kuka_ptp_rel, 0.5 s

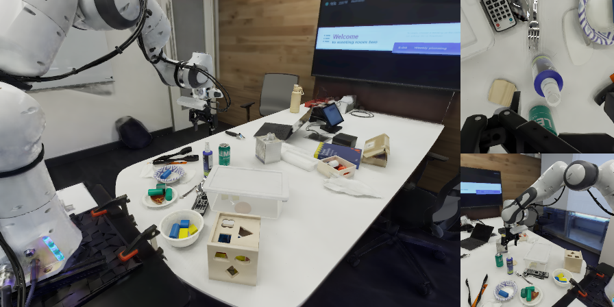R joints 17 41 1 -91 2 132 4, 660 222 245, -2 3 -100, -20 98 3, 88. Camera 24 -586 638, 64 63 -44, 71 -71 0

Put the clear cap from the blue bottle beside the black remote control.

PTP_REL {A1 0.04, A2 0.45, A3 0.06, A4 0.15, A5 -0.24, A6 0.40, A7 0.19}
